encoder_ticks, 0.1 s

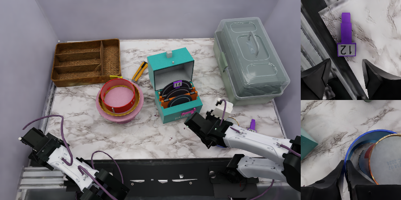R joints 50 65 31 -39 56 69, 215 -236 76, 73 -41 -54, -48 -88 3, 4. L joints 55 39 23 -43 -3 -6, 83 443 48, 24 46 -86, 89 -45 0, 55. Camera -156 38 956, 48 0 -88, -1 -100 -1
2616,2789,2397,1606,2690,2831,4,2679,2494,2310,1563,2014,1976,55

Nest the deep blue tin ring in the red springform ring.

2581,2732,2445,1551,2681,2759,0,2679,2494,2310,1563,2014,1976,56
